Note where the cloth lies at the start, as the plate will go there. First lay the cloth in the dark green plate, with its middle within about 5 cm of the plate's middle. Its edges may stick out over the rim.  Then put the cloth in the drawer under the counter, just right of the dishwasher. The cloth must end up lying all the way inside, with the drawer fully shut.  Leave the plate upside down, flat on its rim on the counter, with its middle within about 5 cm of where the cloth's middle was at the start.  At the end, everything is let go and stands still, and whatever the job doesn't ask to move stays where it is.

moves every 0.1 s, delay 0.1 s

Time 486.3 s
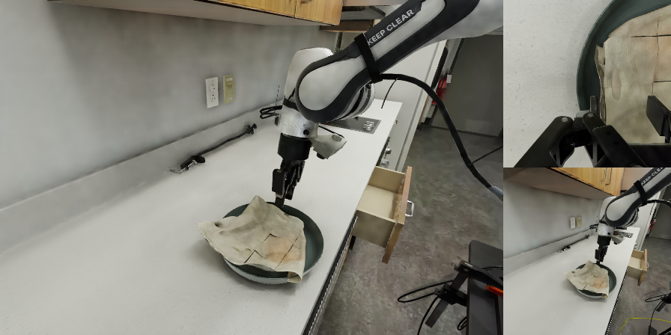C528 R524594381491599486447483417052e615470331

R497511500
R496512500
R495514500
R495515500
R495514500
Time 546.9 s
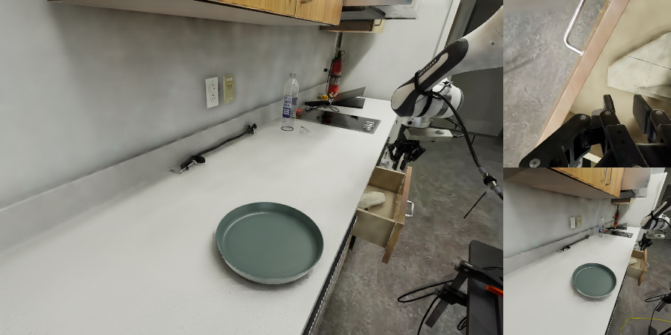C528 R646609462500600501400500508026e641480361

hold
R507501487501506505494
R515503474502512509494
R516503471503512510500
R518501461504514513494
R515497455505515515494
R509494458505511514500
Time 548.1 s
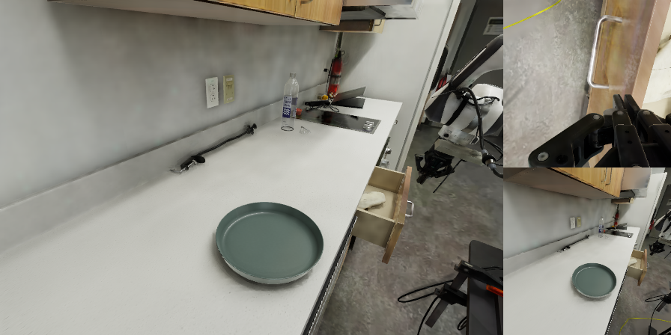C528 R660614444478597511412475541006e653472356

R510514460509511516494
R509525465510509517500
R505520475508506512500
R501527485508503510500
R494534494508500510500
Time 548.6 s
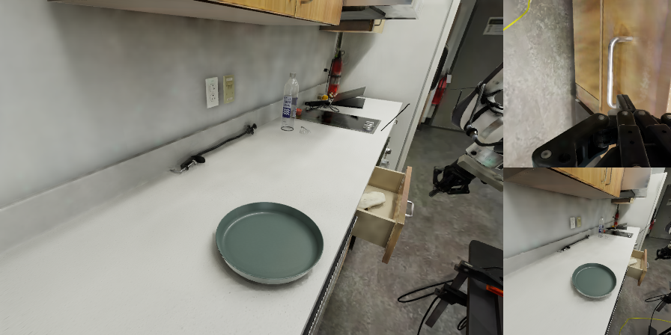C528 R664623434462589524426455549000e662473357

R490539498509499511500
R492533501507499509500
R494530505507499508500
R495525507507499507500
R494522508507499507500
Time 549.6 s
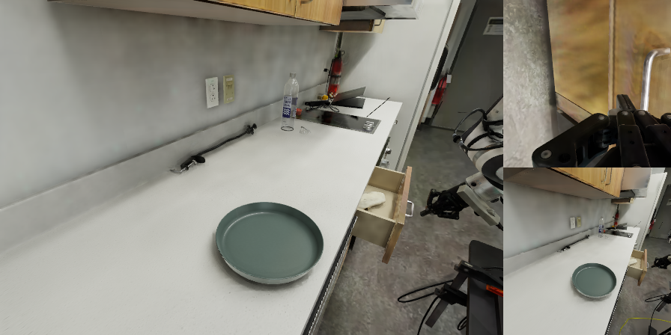C528 R662641433449580531433440545000e670486368

R496507504505500504500
R496507504505500504500
R497505504505500503500
R497503503505500502500
R497500503504500502500
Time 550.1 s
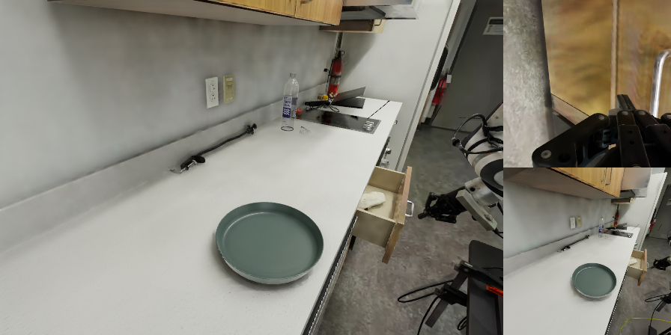C528 R662644434447578532435438544000e672488369

R497498502504500501500
R497497502504500501500
R497497502504500501500
R498497500503500501500
R499498499
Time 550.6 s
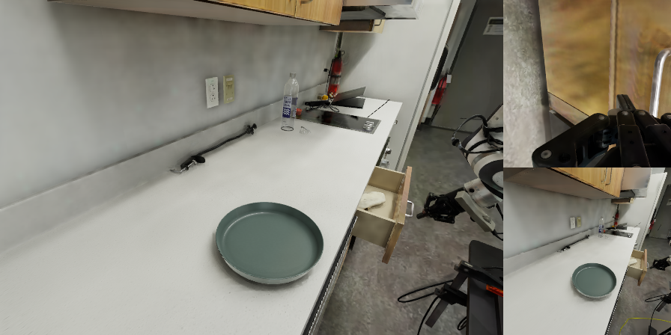C528 R661644435446577535435436542000e672489370

R500499498
R499499497
R499500497
R498500497
R499499497
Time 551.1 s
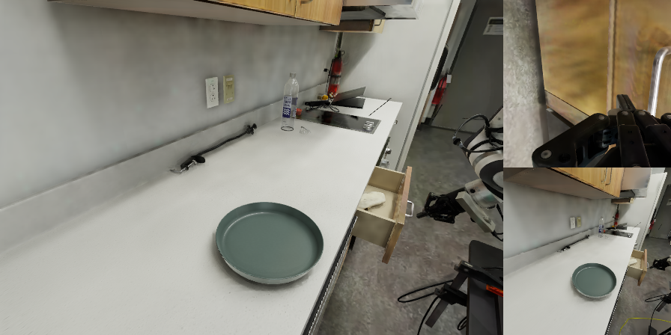C528 R661644435446577535436436541000e673489370

R499499498
hold
hold
hold
hold
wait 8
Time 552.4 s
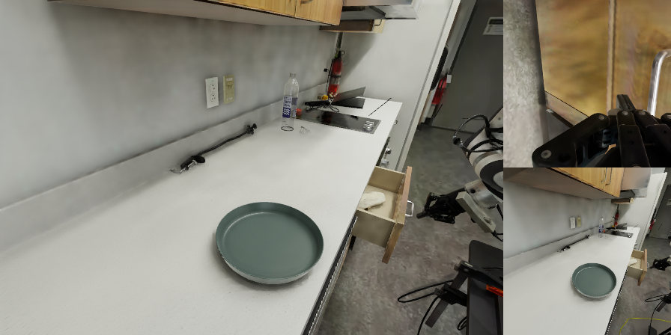C528 R661644435446577535436436541000e672489369

R488500508
R476501517
R472501520
R467502525
R463503531
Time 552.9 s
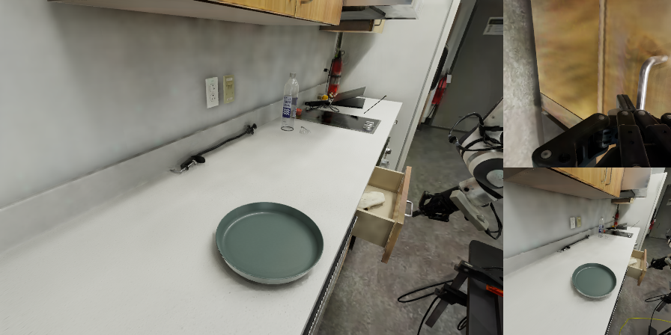C528 R655643437446577535435436540000e669489370

R463503531
R458504535
R455505538
R461506535
R460507536
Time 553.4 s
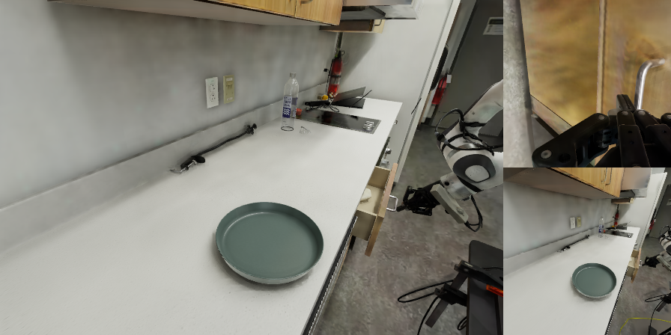C528 R642642444446577534434436540000e663490371

R462507535
R466508533
R470508531
R474508528
R478508526
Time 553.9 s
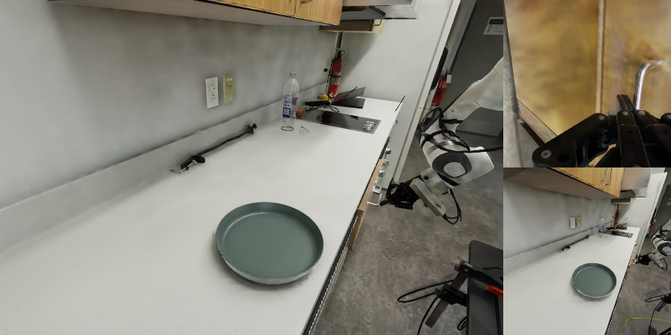C528 R630642451446577534434436539000e658493373

R482509523
R486509520
R488509519
R489509518
R489509518
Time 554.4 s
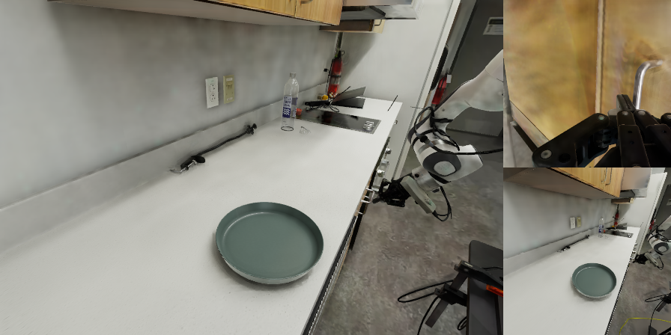C528 R626642454445576534435435539000e655494374

R489509519
R488509519
R490508517
R492508516
R494508514
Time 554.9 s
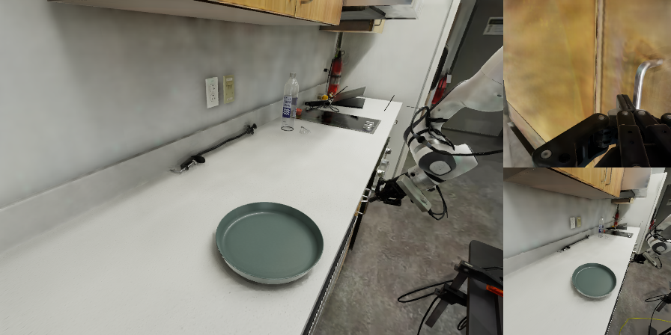C528 R624642456445576535435435540000e654495374

R496508513
R495508513
R495508513
R495507512
R495505510
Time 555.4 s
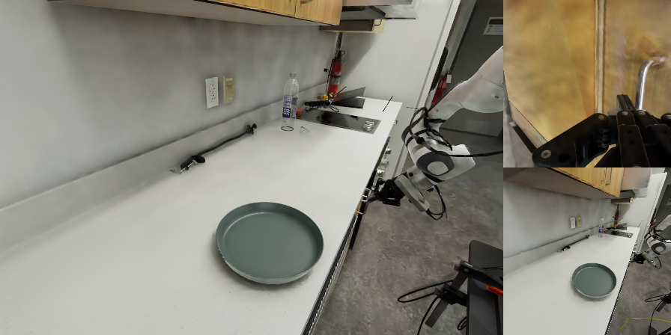C528 R624643457447577535435436542000e654497375

R495501508
R497498505
R498495503
R498494502
R499493501
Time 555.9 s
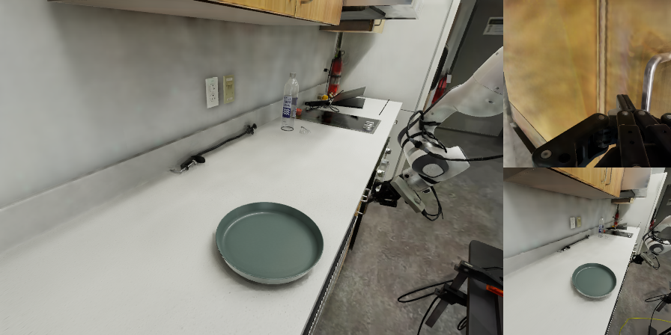C528 R623646459447577535435436542000e654499376

R499493501
R510486493
R521479485499499499500
R528475480
R530458474496499495500
R528444468494500492500
R520430464490500488500
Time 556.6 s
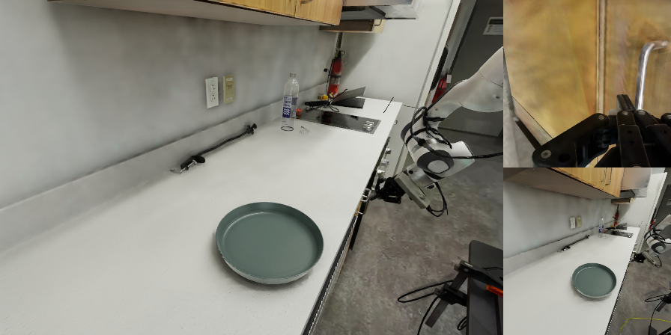C528 R628636459450580533433440543000e652491371

R514423461488500484500
R508421459487500481500
R505422458487500481500
R503430456488499483500
R503438454489497485500
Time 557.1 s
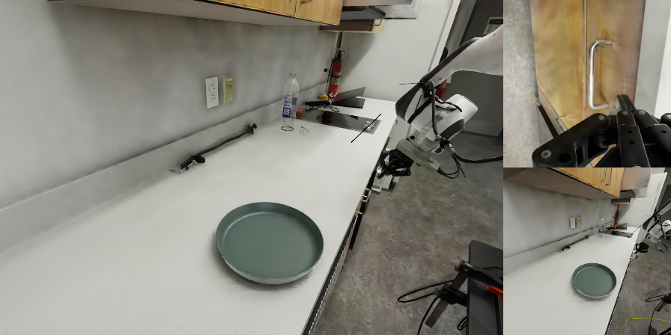C528 R625610456466591523421459546000e646475357

R500450451489494488500
R497458449489492490500
R492468449490489493514
R487475450491486495500
R495486456492489497500
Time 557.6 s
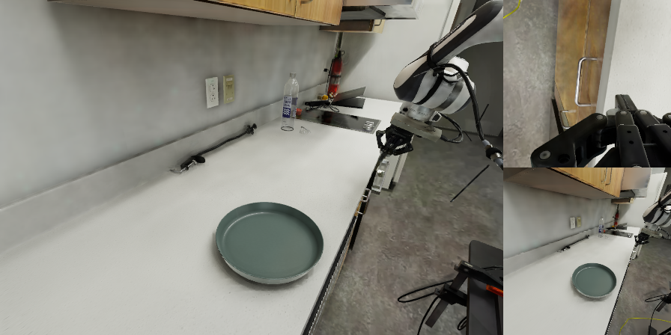C528 R615592448477596514411473538011e642464343

R492492457493488498496
R489496457493485499493
R491499459494486500495
R485499458495483501500
R482499457495480501500
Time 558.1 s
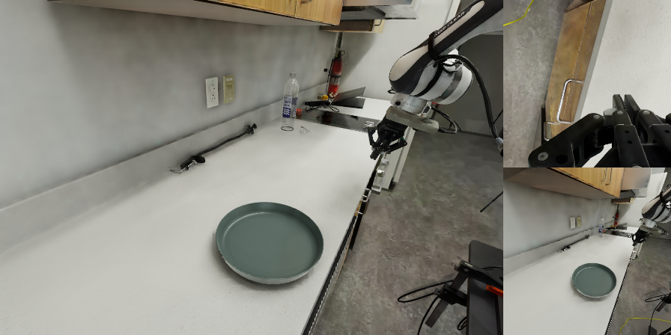C528 R603588440476597507406475523007e641462339

R485499459496481501500
R483499459496480501507
R481499459496478501507
R486499461496480501505
R484499462496480501500
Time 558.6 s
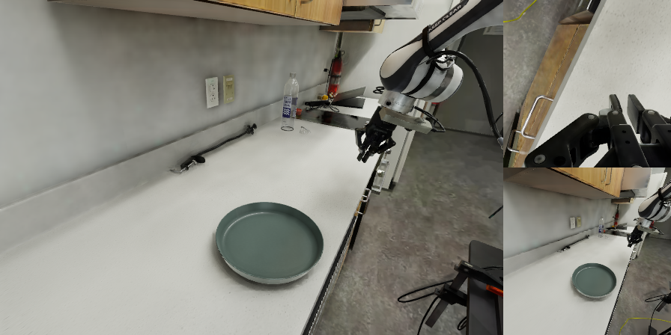C528 R589587431474596501404474501014e639461336

R482498462496479502500
R486498465496480501500
R483497466496479501506
R481497467496478502506
R485498470496480501500
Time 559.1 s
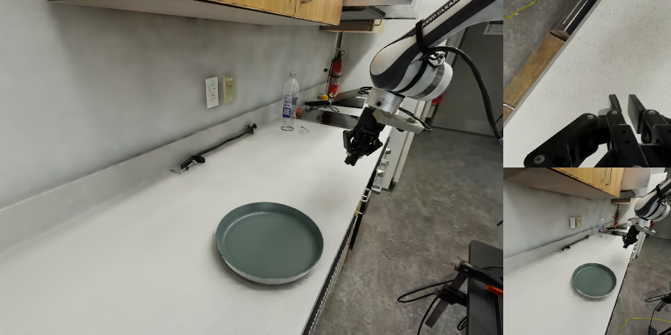C528 R576585422472596494406472479020e637461335

R483498470496480501500
R481499470496478501500
R484501473496480501500
R482502474496479501506
R481504474496478500506
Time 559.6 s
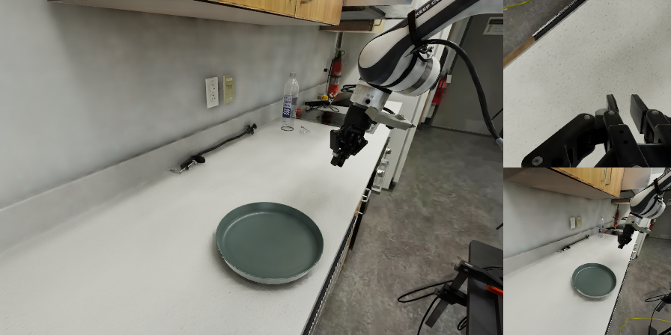C528 R562582414472595487414469459024e634461334

R485505477496480500500
R482505477497480500500
R480504476497478500500
R484504478497480500500
R482504478496479500506
